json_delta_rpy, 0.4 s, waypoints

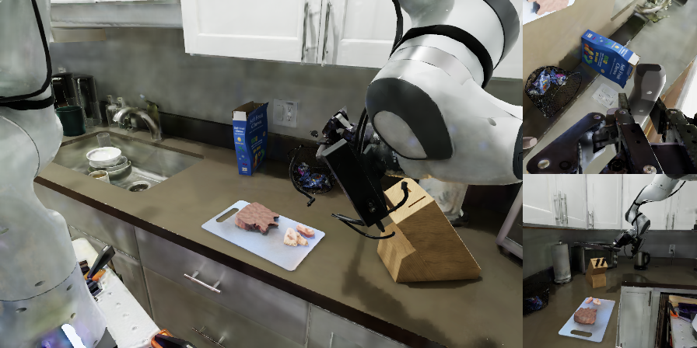R 485 -176 322, 34 88 -34, -34 45 83, 25. Camera -17 -494 545, 63 63 -44, 71 -70 1

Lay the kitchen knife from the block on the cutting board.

{"arm": {"position": {"x": -20.6, "y": 39.4, "z": -78.1}, "rotation": {"roll": -15.8, "pitch": -13.4, "yaw": 26.2}, "grip": 0.00}}
